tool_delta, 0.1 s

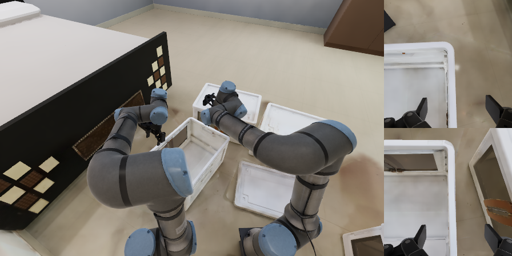R 129 779 730, -17 97 16, 62 -2 78, 87. L -228 774 564, -24 95 -22, -78 -5 62, 87. Camera 1138, 0 76 65, 100 0 0

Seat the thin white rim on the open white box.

done
